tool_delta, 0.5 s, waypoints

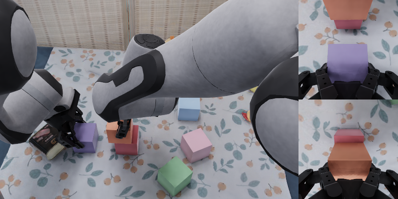R -78 686 482, -25 97 1, -5 0 -100, 65. L -208 755 489, 44 90 -1, -4 1 -100, 64. Camera 804, 1 76 65, 100 -1 0

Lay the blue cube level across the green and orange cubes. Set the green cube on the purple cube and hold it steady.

R495496456500500500520 L515500447499500503521
